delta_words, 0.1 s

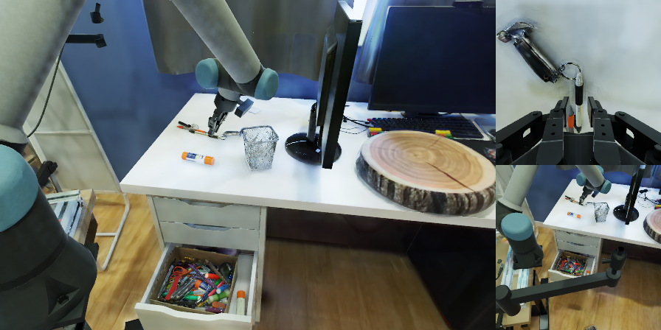R -117 453 879, -39 91 16, -39 0 -92, 24. Camera 490, 1 57 82, 100 -1 0

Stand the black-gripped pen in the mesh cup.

R left 1 down 7 near 1 tipaway 0 open 1
